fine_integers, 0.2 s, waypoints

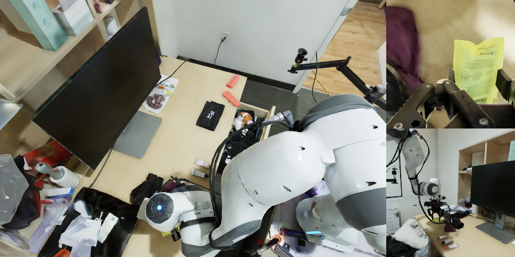R 483 279 51, 1 -1 -100, -82 57 -1, 55. Camera 365 322 921, 24 -45 -86, -88 -47 0
48261,27864,5134,-14580,27803,-214,5497

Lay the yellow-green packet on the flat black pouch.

48553,18282,7429,-16433,27206,253,1483
